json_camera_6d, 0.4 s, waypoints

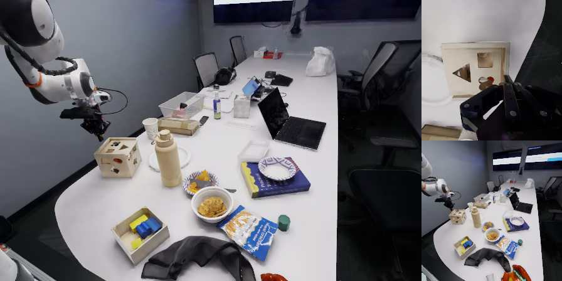R -502 -9 943, 3 85 53, -100 -1 7, 0. Camera 645, -5 -85 -53
{"arm": {"position": [-0.502, -0.009, 0.943], "rotation": [-0.065, 0.529, -0.846, -0.997, -0.005, 0.073], "gripper": 0.000}}

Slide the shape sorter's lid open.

{"arm": {"position": [-0.501, -0.008, 0.946], "rotation": [-0.068, 0.532, -0.844, -0.997, -0.002, 0.079], "gripper": 0.000}}
